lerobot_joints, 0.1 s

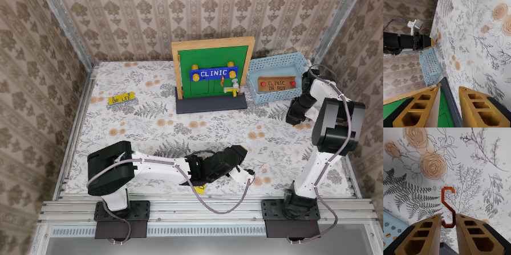R joints -12 111 80 -56 -6 102, 361 -364 59, 6 9 -99, -91 41 -2, 17. L joints -78 97 53 11 -23 71, 167 -130 139, 55 -67 -50, -40 32 -86, 25. Camera -181 22 950, 49 3 -87, 0 -100 -3
{"right_j1.pos": -11.8, "right_j2.pos": 110.6, "right_j3.pos": 79.8, "right_j4.pos": -56.2, "right_j5.pos": -6.4, "right_j6.pos": 102.1, "right_grip.pos": 19, "left_j1.pos": -78.2, "left_j2.pos": 96.8, "left_j3.pos": 52.9, "left_j4.pos": 11.5, "left_j5.pos": -22.9, "left_j6.pos": 70.6, "left_grip.pos": 26}

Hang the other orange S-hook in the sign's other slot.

{"right_j1.pos": -13.9, "right_j2.pos": 105.6, "right_j3.pos": 75.7, "right_j4.pos": -52.8, "right_j5.pos": -20.7, "right_j6.pos": 104.7, "right_grip.pos": 0, "left_j1.pos": -77.0, "left_j2.pos": 103.2, "left_j3.pos": 57.4, "left_j4.pos": 20.7, "left_j5.pos": -27.6, "left_j6.pos": 58.7, "left_grip.pos": 25}
